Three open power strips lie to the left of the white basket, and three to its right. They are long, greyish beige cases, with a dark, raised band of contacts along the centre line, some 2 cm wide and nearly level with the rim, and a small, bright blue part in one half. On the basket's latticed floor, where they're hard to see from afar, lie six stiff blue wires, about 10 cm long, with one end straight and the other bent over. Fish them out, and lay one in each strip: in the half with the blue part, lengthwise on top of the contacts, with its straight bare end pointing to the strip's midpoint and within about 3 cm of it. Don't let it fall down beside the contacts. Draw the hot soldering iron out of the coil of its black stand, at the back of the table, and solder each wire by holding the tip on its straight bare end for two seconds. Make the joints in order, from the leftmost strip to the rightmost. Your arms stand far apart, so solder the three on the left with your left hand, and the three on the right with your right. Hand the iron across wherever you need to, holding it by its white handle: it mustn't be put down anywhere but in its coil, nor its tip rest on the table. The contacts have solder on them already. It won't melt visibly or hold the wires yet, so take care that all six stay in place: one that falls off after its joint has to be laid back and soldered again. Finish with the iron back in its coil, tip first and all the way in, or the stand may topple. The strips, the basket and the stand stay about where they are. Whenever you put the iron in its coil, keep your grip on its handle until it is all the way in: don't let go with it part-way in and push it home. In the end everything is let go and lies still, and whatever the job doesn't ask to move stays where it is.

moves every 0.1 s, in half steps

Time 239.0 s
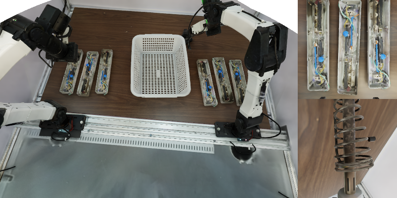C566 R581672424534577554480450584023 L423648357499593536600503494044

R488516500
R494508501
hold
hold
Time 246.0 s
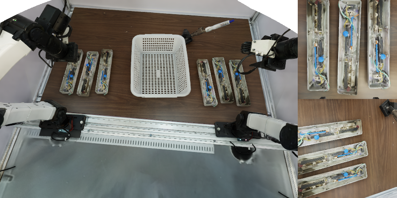C566 R593630346477587543515460590055 L423648357499593536600503494044

hold
hold
hold
hold
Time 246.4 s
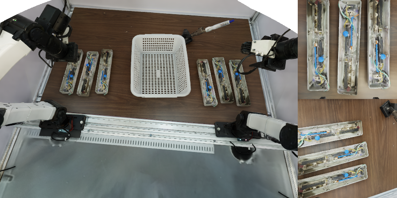C566 R593630346477587543515460590055 L423648357499593536600503494044

hold
hold
hold
hold
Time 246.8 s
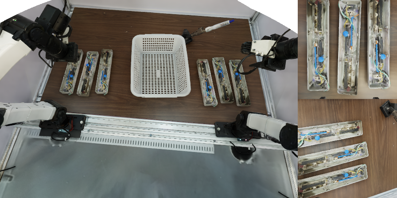C566 R593630346477587543515460590055 L423648357499593536600503494044

hold
hold
hold
hold
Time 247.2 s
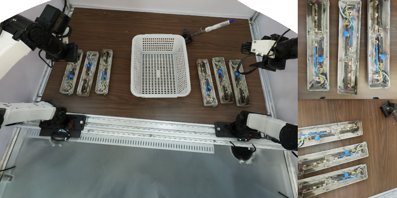C566 R593630346477587543515460590055 L423648357499593536600503494044

hold
hold
hold
hold
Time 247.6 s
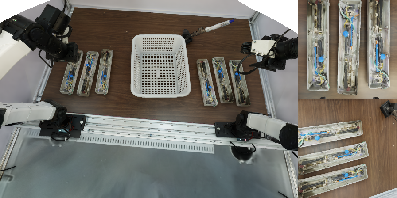C566 R593630346477587543515460590055 L423648357499593536600503494044

done
